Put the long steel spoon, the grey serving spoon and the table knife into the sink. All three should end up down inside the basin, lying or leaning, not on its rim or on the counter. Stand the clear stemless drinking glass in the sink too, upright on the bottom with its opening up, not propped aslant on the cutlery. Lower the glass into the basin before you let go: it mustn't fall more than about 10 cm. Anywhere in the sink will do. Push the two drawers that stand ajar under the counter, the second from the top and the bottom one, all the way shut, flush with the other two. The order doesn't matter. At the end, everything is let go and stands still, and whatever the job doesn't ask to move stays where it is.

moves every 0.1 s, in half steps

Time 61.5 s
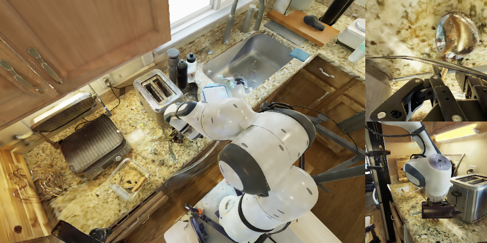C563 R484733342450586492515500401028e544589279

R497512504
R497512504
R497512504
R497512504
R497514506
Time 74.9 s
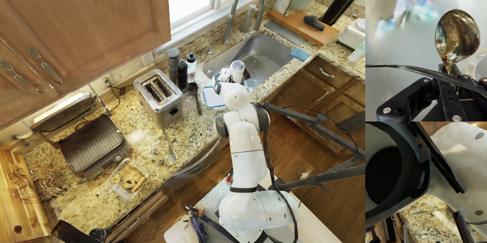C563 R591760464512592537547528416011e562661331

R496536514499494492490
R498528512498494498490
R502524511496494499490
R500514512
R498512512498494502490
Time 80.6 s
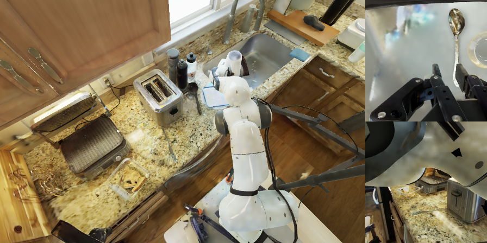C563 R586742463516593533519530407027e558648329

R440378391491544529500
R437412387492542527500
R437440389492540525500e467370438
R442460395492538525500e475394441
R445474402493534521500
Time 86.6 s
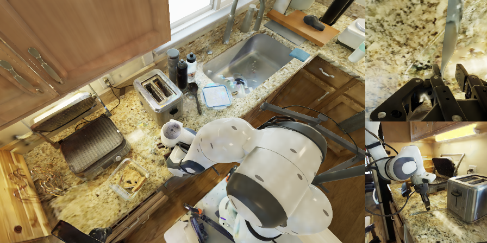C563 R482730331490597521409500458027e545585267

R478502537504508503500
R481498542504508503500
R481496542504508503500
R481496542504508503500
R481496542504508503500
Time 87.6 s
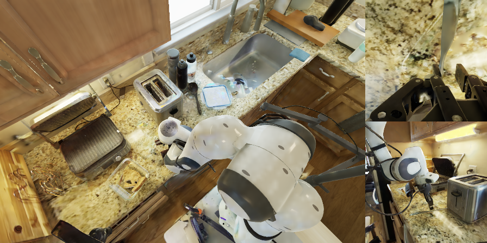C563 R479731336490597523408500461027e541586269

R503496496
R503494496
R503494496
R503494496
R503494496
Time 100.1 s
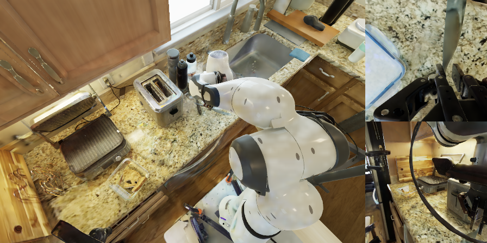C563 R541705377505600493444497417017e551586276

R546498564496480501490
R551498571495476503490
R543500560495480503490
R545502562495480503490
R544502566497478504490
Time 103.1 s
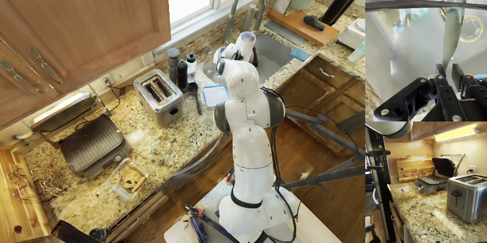C563 R584714454508595532510531405017e553624321

R533572560509478491490
R532584552504478486490
R530580543502480486490
R527584535503480484490
R526586526501480482490
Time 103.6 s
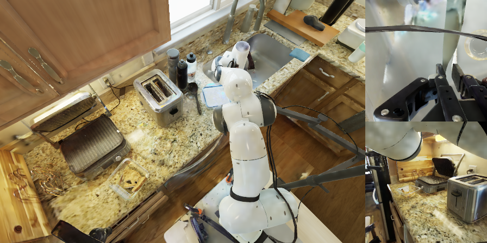C563 R586729461512593535527531409017e555637326

R527578519501482484490
R528580515501482484490e523560518
R528582515501482482490
R528576513501482484490
R528582513501480480490
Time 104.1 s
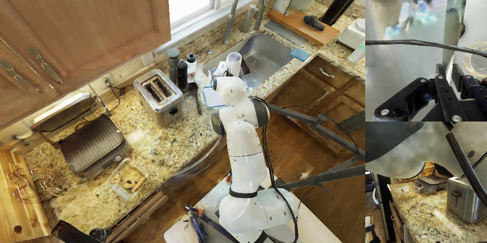C563 R587745462519592536541526412017e555649329

R530586513500476478490
R528574513501478480490
R528568513499484492490
R531562511500490502490
R532556513498494510490
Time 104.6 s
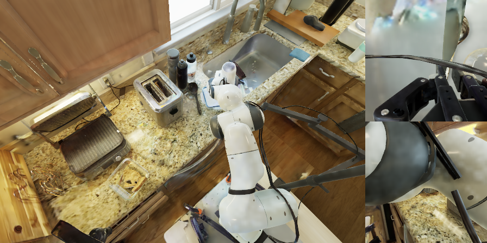C563 R588760463522590537553521418017e557660330

R532550513497496516490
R529544511497496518490
R525528508498498514490
R519522507498498514490
R513520506498500514490
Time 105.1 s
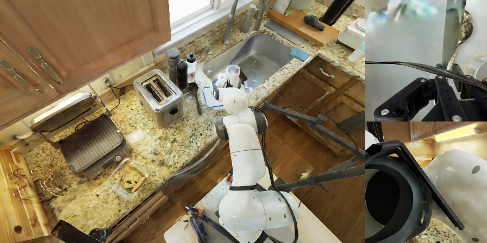C563 R590767464516592536554522419017e563669330

R509520506495500515490
R514520504497500516490
R515520505498498514490
R517520505498498514490
R518518503498500514490
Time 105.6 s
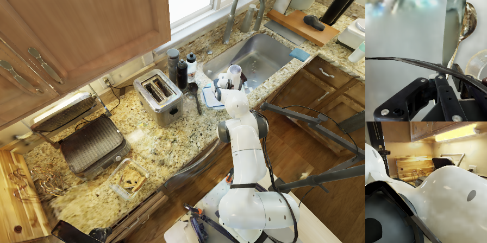C563 R589771464511594533554522419017e567676330

R517510505500500512490e536552488
R517506505502502511490e530534491
R520500503503502509516
R524494502501504506516
R522492502501504504516
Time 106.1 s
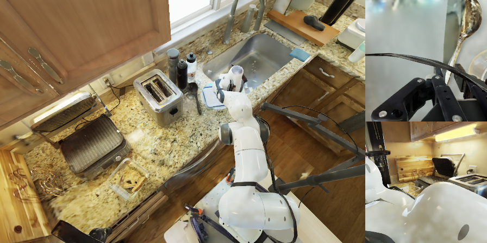C563 R589773464507594534554525420029e571681328

R520494499500504502509
R517500497
R513502496
R505502497
Re496500501
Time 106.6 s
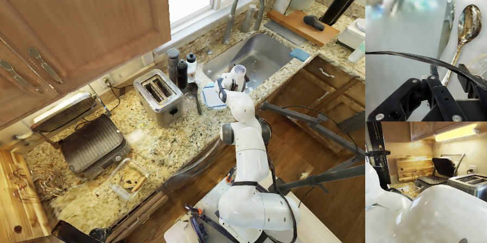C563 R592772464506594534553525419033e572682328

R496504499
R496502499
Re493494503
hold
hold
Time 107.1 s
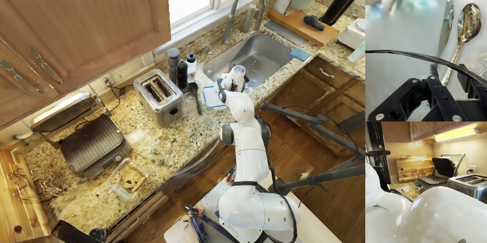C563 R592772464507594533553525419033e572683328

hold
hold
hold
hold
hold
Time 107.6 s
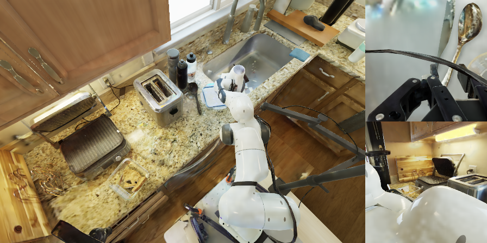C563 R591772464507594534552525419033e571682328

R499478494497514495500
R498456489496530489500
R492434485492538487500
R489416478490540484500
R490410472491542491500
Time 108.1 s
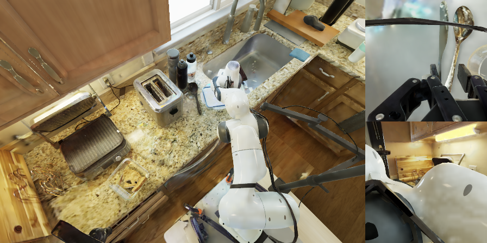C563 R590764465517593531538523410033e566674330

R497412465493542495500
R499400457493546503500
R496390451495548507500
R488376445496550512500
R479366442498552514500
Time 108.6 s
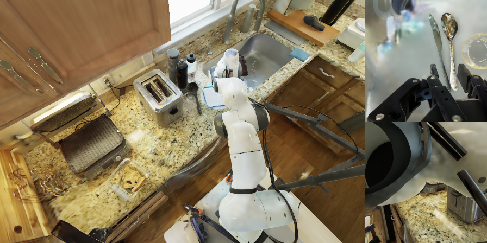C563 R589744463524594526509525403033e559655330

R472364437499552516500
R470366436499552518500
R464382432499552518500
R463398427499552518500
R452426419499550518500
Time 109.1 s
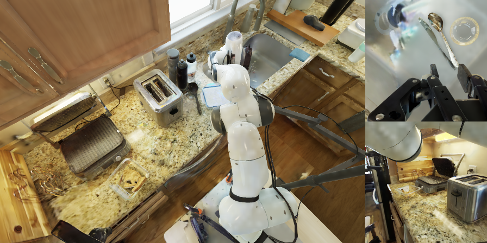C563 R584718456522595521473527408033e553635325

R444450410497546520500
R452474421495534515500e477416456
R449494417495530515500
R445506412495530515500
R443510414497528516500
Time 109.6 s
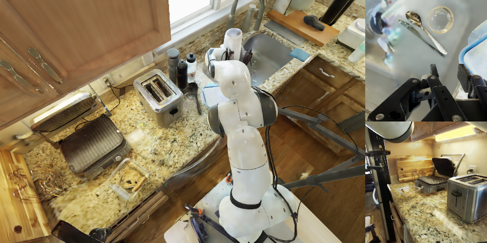C563 R576714446518597517450524416033e548624320

R433512412499528516500
R427512409501530516500
R429512412501530516500
R427510411501530516500
R427510411501532518500
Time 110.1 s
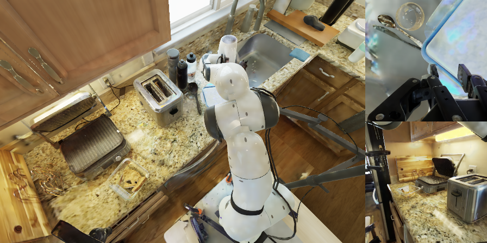C563 R563717432512598513430517431033e543614312

R432506418501528516500
R430504420502528514500
R424502421504528515500
R420502420504530515500
R415500422504530515500
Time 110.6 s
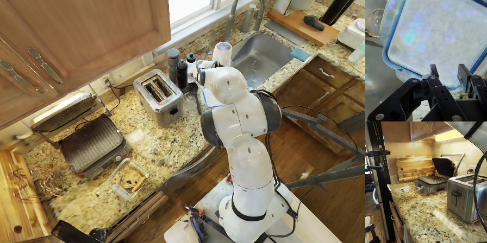C563 R551719421505599512416511447033e539608305

R413498423506530513500
R413494425506530513500
R410496427506532515500e501452441
R412498429505536517500e505454446
R430496442506528515500
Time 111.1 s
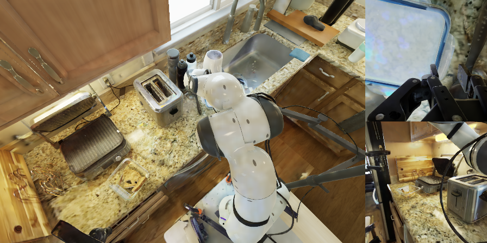C563 R535720411501599514405505469033e536602297

R438502447506522513500
R444506455504518511500
R448508457504514511500
R457514467503508509500
R466518474503502505500
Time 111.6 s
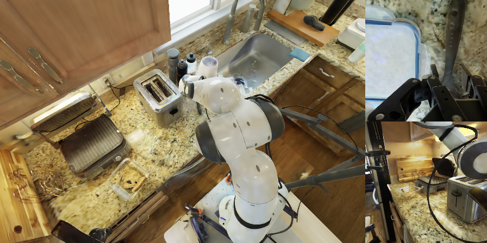C563 R528723406498599516402501481033e535600294

R475518480
R480516485
R482518487
R481520491
R481522493
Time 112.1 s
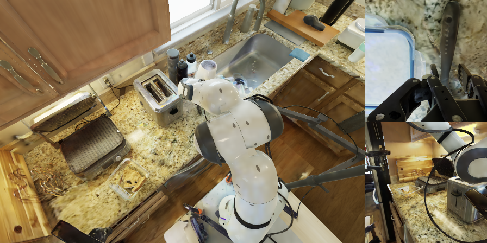C563 R526726404497599516402500482033e534601294

R483522495
R485518495
R486514498
R488508498
R488506498
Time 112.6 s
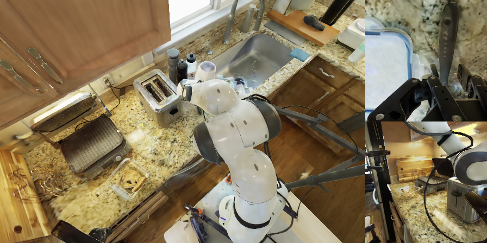C563 R526727404497599516402500482033e534601294

R488506498
R488506498
R490506496
R494504497
hold
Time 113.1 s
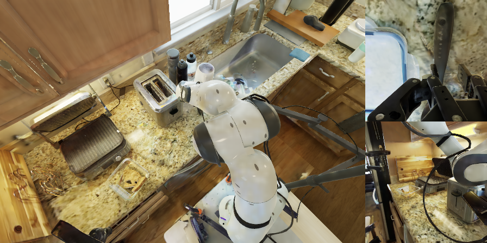C563 R524728403497599517402500481033e533601294

hold
R504498501
hold
hold
hold
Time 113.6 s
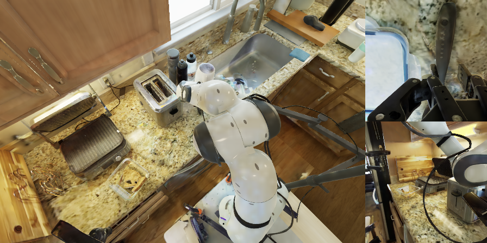C563 R524728403497599517402500481033e534601295

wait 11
R500504500
R502510500
R502516500
R504522501
R506528501
R506530501
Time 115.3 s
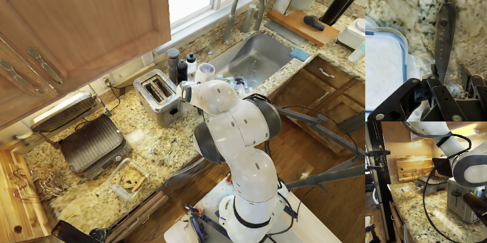C563 R524729403496599517402500480033e534601295

R506534503
R503536505
R503540505
R501536504
R501532504
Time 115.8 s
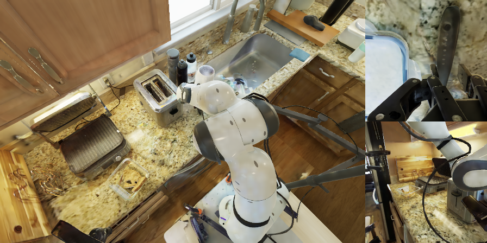C563 R525732403497599517402501479033e534603296

R501528506
R501526506
R501526506
R501526506
R501526506
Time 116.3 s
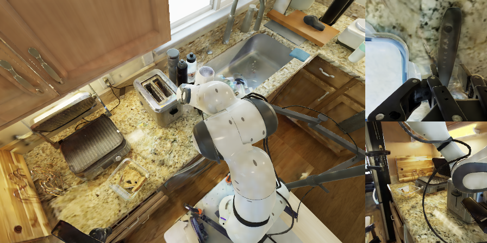C563 R525733403497599517402501479033e533603297

R499524506
R499522506
R499522506
R501520506
R501520506
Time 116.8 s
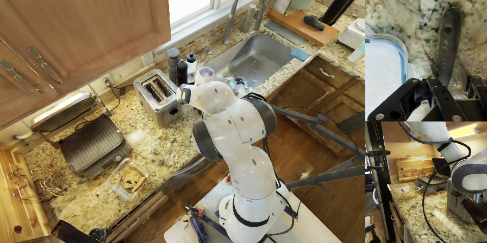C563 R525734403497599517402500480033e533604297

R501518506
R501514506
R499506508
R499506506
R499506504
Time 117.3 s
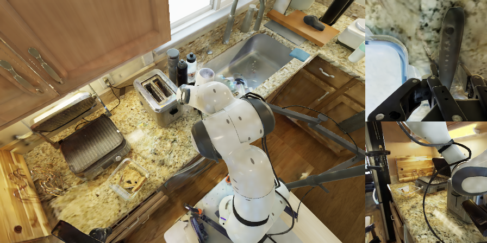C563 R525736403497598517402500480033e533604298

R499506504
R500506502
R500506500
R500506500
R500506498
R500502498
R501498496
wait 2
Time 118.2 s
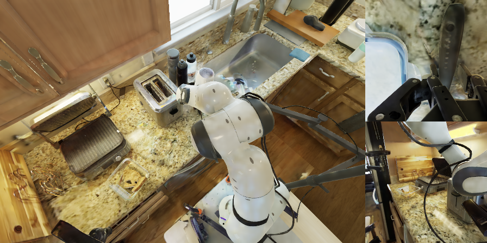C563 R525736404497598518402500480033e532605298

R501498496498500500467
R501498496498500500467
R501498496498500500467
R503500494498500500479
R503500494498500500479
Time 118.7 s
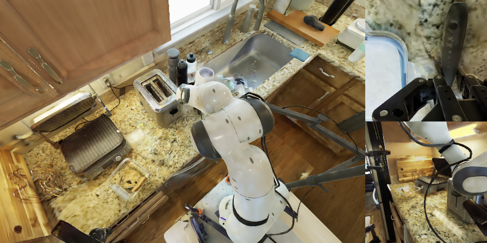C563 R524735404496598518402500480021e532605298

R503500494498500500479
R503500494
R503500494
R503500494
R503500494
R506486491498510500490
R508470485498520500490
R513448470498520500490
R511424459500514500490
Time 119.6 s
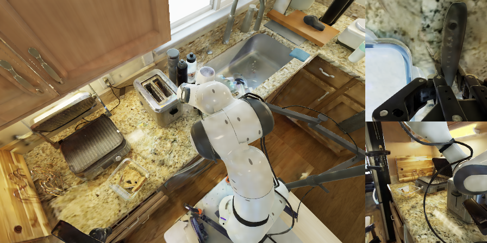C563 R527734403498599515401500486021e533604296

R508396438502502502490
R507374420503494505490
R507362406503490507490
R507358396503488509490
R500392413502492511490
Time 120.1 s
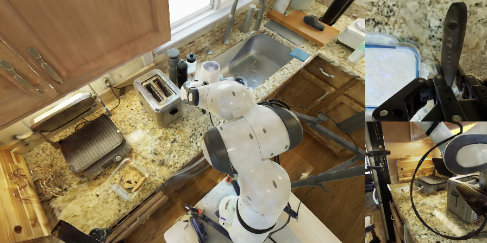C563 R530717394499599515402502480021e540593285

R494428436502498511490
R491460458503500507490
R492480476
R492486487
R491484491
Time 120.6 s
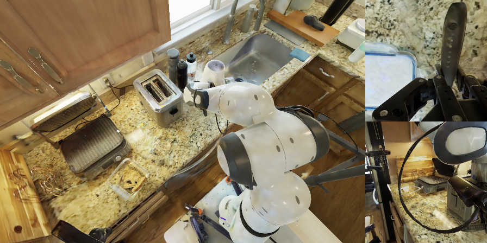C563 R530713388496599514402499479021e546588279

R493482495506502503490
R494482497506502503490
R499484496
R501490496
R500496498
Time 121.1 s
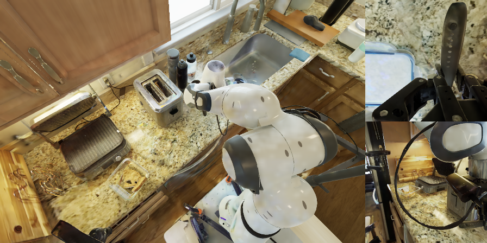C563 R529710387495599516402499480021e548587277

hold
R499504504
R499504504
R499504504
R501504504
R501504504
R501504504
R501504504
R501504504
R501504504
R501504504
R501502504
R501502504
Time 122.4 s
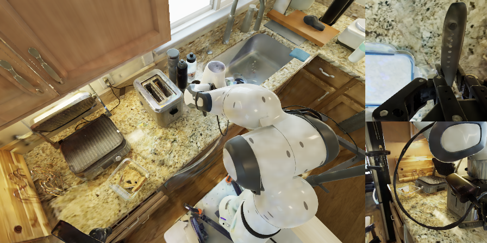C563 R529710387495599516402499480021e549587276

R499500504
R499498504
R499498504
R499496504
R502486476494506497490
R507476446489510494490
R507466416483516493490
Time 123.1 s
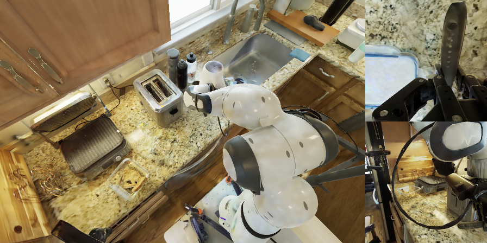C563 R530710386499599516402502482021e549587276

R501462417484512497490
R501456403486514502490
R505456391484514501490
R507456378482516499490
R503462391484512501490
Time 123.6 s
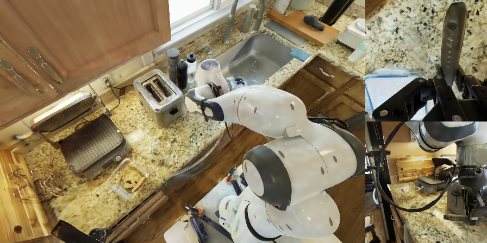C563 R532704373508599506401509493021e558583269

R499462391484512501490
R500460387484514499490
R503460381482516497490
R500464397486512500490
R504464397486512500490
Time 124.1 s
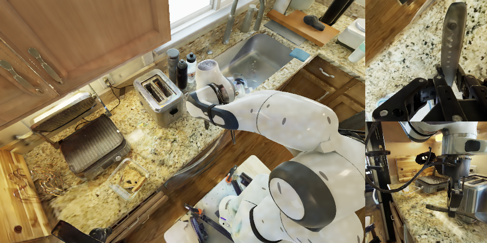C563 R532698358512599496401512501021e567582262

R509462392484514497490
R513460383483516495490
R510466400486512496490
R506468398486514496490
R505472391486516496490
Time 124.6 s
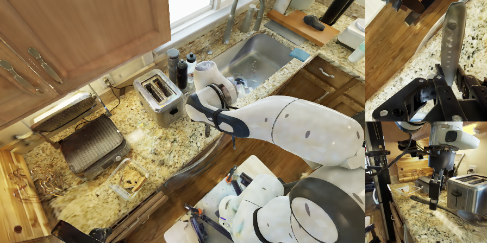C563 R533693343517597485402518510021e574581256

R503472381483518493490
R502478399486514496490
R494482396484514497490
R489486389482516497490
R483488376480520497490
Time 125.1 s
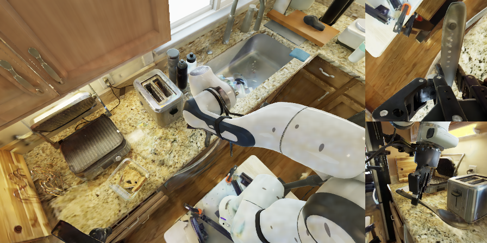C563 R533690328523594475406527518021e578582251

R481490392482516499490
R475496393490514500490
R471500390496512499490
R465504379498512498490
R471502392498510500490
